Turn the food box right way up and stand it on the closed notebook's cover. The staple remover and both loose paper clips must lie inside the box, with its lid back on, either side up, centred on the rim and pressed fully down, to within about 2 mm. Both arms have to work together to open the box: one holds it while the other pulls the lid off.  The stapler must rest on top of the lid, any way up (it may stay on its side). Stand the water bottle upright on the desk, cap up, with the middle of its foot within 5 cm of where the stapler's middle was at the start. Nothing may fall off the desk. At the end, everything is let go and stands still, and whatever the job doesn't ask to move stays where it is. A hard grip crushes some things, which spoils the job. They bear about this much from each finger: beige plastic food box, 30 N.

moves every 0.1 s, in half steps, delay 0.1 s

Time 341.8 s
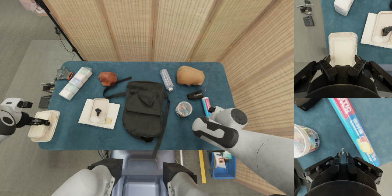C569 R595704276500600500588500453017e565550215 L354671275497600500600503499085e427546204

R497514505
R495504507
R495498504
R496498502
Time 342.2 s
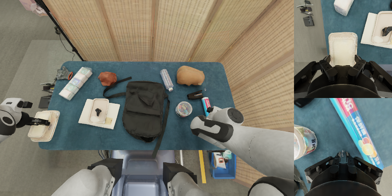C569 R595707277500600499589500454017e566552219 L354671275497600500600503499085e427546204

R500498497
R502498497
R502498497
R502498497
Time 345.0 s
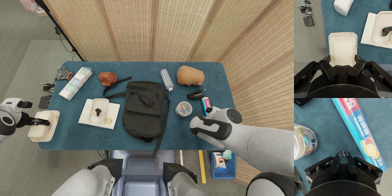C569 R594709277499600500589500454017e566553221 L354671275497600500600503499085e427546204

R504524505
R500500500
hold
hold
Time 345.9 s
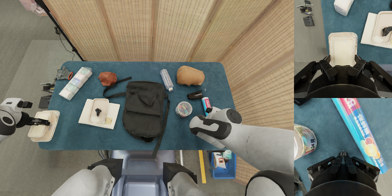C569 R594709277499600500589500454005e566553222 L354671275497600500600503499085e427546204

hold
hold
hold
hold
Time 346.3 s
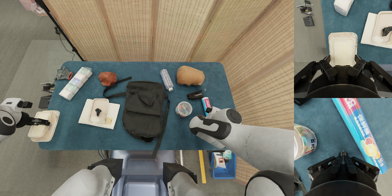C569 R594709277500600500589500454004e566553221 L354671275497600500600503499085e427546204

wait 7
R493464500
R486426502
R469374505
R454334507500498500496
R414336511502490501496
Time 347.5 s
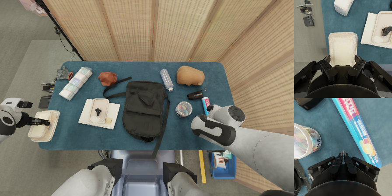C569 R592701278499600499589500455004e564550213 L354671275497600500600503499085e427546204

R380352514503482500496
R347400517501472498496
R328442519499468494496
R323476520496464495496
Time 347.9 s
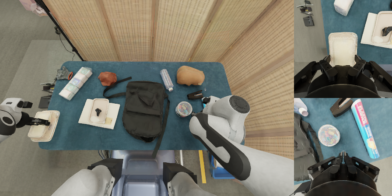C569 R575680283497600502593503465004e560546191 L354671275497600500600503499085e427546204

R324492526496464495496
R327498531495466497496
R328496541495466497496
R328498548495466497496
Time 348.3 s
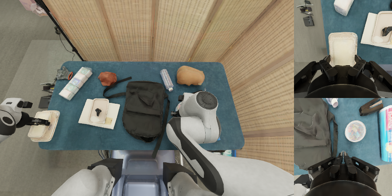C569 R547677286499600502599502485004e557546190 L354671275497600500600503499085e427546204

R324500553494466498496
R321504554494466498496
R319508554492466497496
R317512556492466497496
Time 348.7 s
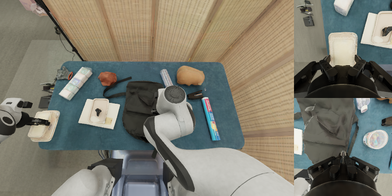C569 R520675291499600503600501506004e553547197 L354671275497600500600503499085e427546204

R315514556492466497496
R315516559493466495496
R316518562495466497496
R316520565496464495496
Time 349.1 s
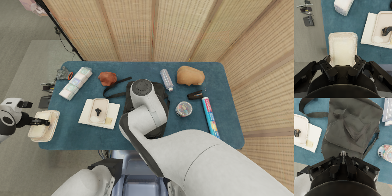C569 R492675296497600502597502525004e545549209 L354671275497600500600503499085e427546204

R318522566497464493496
R317524567497464493496
R314524568497464493496
R313526569497464493496
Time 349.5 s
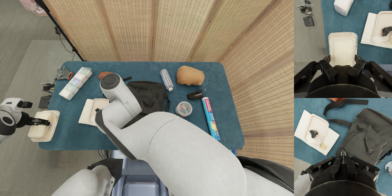C569 R465675302497600502590502544004e535556222 L354671275497600500600503499085e427546204

R312526571498464496496
R317534570498464496496
R324542570498464496496
R351562567498472496496
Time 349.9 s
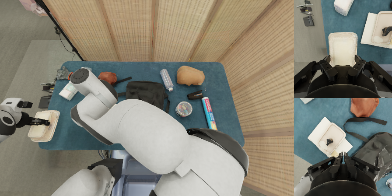C569 R438677307498600501580501560004e523568234 L354671275497600500600503499085e427546204

R372580565500478497496
R410600556500486497496
R436614550501492496496
R460602543
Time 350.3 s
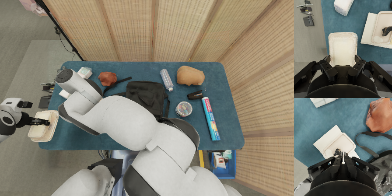C569 R420687311498600500572502569004e511584242 L354671275497600500600503499085e427546204

R474584538
R485554536
R489532534
R494518533
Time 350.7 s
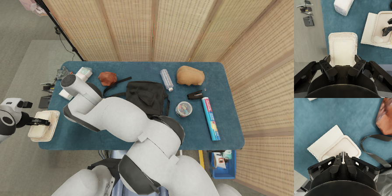C569 R416700312499600498571502570004e507595246 L354671275497600500600503499085e427546204

R497514529
R499512526
R500512524
R500512524
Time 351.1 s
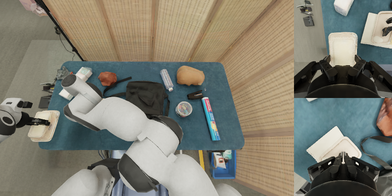C569 R415701313498600499571502570004e506597246 L354671275497600500600503499085e427546204

R500510524
R501508520
R501506513
R501502506
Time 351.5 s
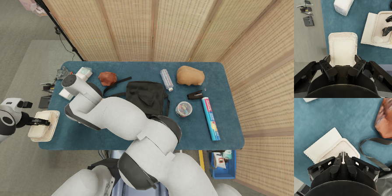C569 R415702316499600501571500571004e505599247 L354671275497600500600503499085e427546204

hold
R501496498
R500496497
R500498497
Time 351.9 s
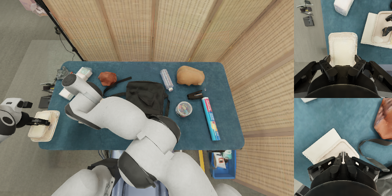C569 R415702317500600501571500570004e505600247 L354671275497600500600503499085e427546204

R502498497
hold
hold
hold
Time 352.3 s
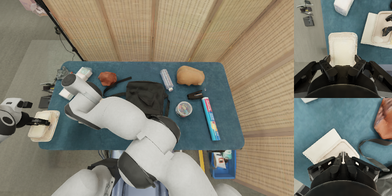C569 R415702317500600501571500570004e505600247 L354671275497600500600503499085e427546204

hold
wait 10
R500498500499500502514
R500498500499500502514
R498500499499500502513
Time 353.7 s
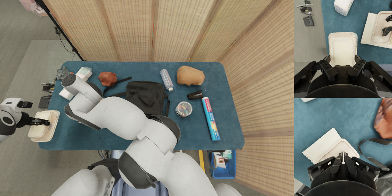C569 R416702316500600501571500570009e505599247 L354671275497600500600503499085e427546204

R498500499499500502505
R497500498
R497500498
hold
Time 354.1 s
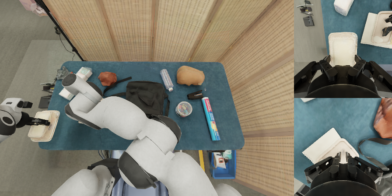C569 R416702316500600500571500570018e505599247 L354671275497600500600503499085e427546204

hold
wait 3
R499466502
R500430500
R528388502
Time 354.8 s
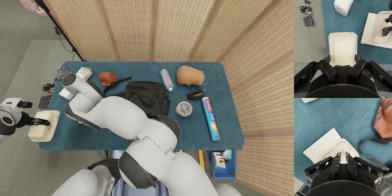C569 R415701316499600501571500570018e506598247 L354671275497600500600503499085e427546204

R559358502498502499500
R616378505497508498500
R662412505495512497500
R695454504493514495500
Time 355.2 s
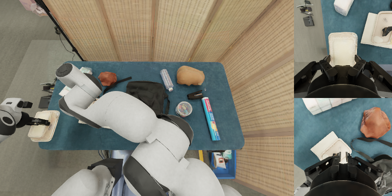C569 R422683320498600503574500568018e513587245 L354671275497600500600503499085e427546204

R707484503494514498500
R704496501496516499500
R698498499497516500500
R693494500499516502500
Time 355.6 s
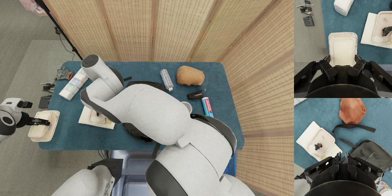C569 R452679324501600500579499561018e527572242 L354671275497600500600503499085e427546204

R687488504500516503500
R687486508500516503500
R687486511500518503500
R685488514502518504500
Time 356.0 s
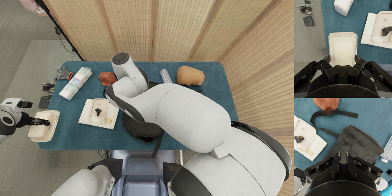C569 R482678326502600499585499553018e539563237 L354671275497600500600503499085e427546204

R684490516501518506500
R680492518501516506500
R679492520502516504500
R677492523502516504500
